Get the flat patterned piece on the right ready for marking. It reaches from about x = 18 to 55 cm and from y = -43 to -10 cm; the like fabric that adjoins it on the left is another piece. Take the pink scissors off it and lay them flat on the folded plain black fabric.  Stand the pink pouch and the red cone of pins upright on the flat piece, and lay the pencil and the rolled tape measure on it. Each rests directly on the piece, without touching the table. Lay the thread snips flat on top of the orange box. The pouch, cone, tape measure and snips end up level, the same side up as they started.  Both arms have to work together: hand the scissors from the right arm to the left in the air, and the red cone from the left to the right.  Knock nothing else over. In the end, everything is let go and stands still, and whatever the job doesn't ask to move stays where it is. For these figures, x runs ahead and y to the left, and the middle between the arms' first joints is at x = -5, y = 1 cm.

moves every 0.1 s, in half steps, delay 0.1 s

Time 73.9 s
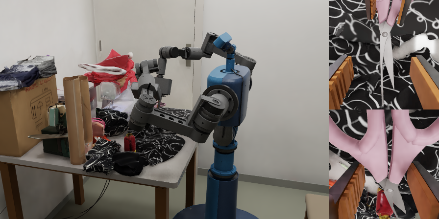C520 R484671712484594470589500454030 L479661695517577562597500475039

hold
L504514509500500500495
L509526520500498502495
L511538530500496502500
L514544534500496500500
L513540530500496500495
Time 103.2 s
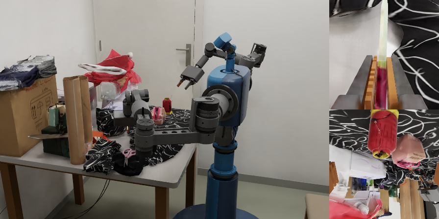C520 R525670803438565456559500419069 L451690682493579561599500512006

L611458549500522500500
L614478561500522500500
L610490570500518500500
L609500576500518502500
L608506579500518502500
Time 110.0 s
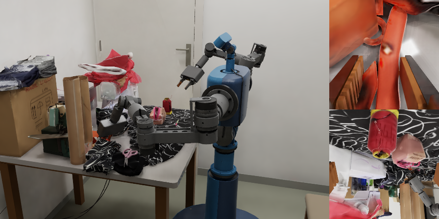C520 R525670803438565456559500419069 L420708683467585540577500564025

L500500500500500500477
hold
L516500498
L530500497
L531500492500490500490
L528498487500478500490
L535496483500468502490
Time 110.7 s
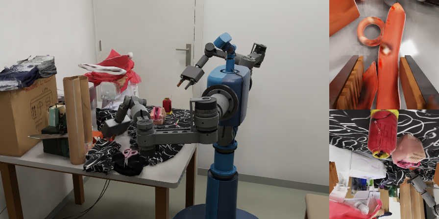C520 R525670803438565456559500419069 L426707683465585539573500568024

L538496480500460502490
L539494482498462500490
L537492485498466500490
L526466489500480500490
L515442492500492500490
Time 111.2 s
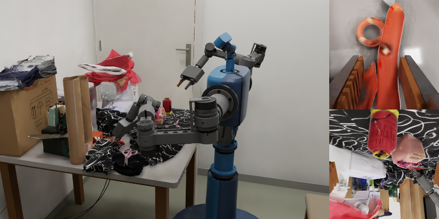C520 R525670803438565456559500419069 L435706677454585524546500589024

L505426497500492502490
L498422499500492502490
L470448505501480504490
L447474511502468508490
L428490518502460510490
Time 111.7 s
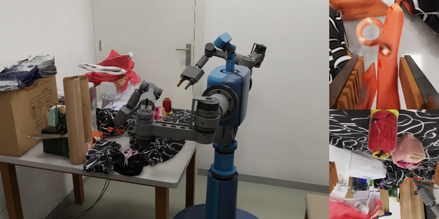C520 R525670803438565456559500419069 L432689677449584519534500594024

L416494520502454510490
L417502522501466506490
L419508522501482504490
L434514518500492502490
L450518516
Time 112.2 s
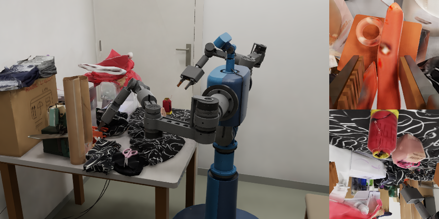C520 R525670803438565456559500419069 L410690682441580504505500600024

L472522511
L491524504
L499516502500500500516
L500506500500500500516
L500500502500500500508
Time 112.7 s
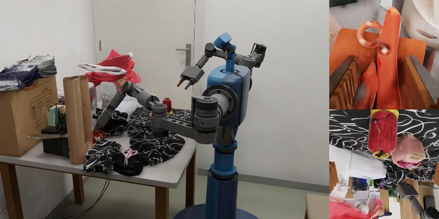C520 R525670803438565456559500419069 L405694683441580503505499600035

hold
hold
hold
hold
L504482499
L506464501
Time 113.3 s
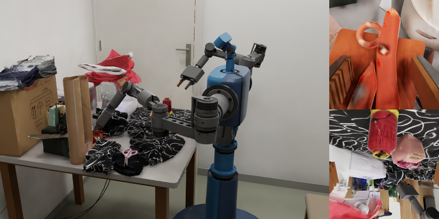C520 R525670803438565456559500419069 L405694684441580503505500600039

L518458500500498508500
L530460497499494515500
L548474494498490527500
L566490494497484540500
L569514496495486538490
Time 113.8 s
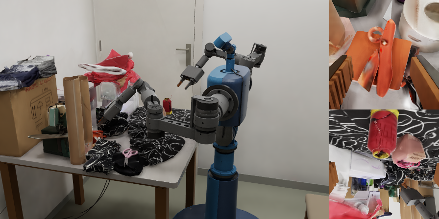C520 R525670803438565456559500419069 L413685683428570498497500600039

L565530496497486532490
L549556496498492519477
L532576496498498509479
L517566494500500502482
L511548495500500500488
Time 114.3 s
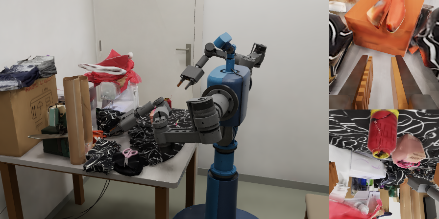C520 R525670803438565456559500419069 L427698682417555491490500599006

L505524497
L502508500
hold
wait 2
L490494494503496495500
L478488487504492493500
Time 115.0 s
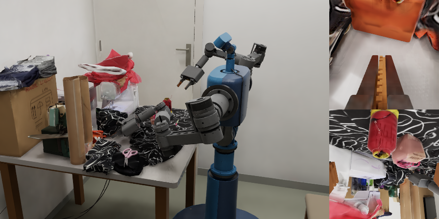C520 R525670803438565456559500419069 L428702681417555491489500599000

L471482482506490490500
L468480479508488490500
L466478479508488490500
L466480479506488490500
L471488480506488490500
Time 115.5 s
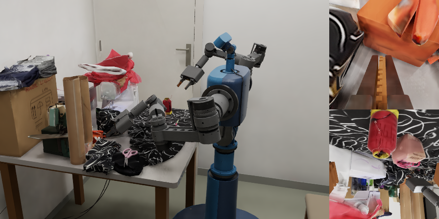C520 R525670803438565456559500419069 L420698677423563487480495598000

L473496482506488490500
L480516486505494495500
L488534493
L485528487
L477512483
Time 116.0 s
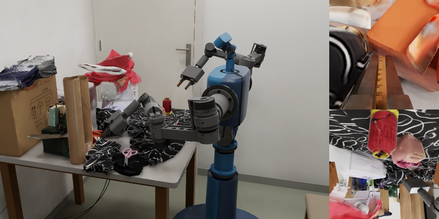C520 R525670803438565456559500419069 L415701673428567485474493596000

L475506481
L477504481
L487506489
L495508497
L507504502
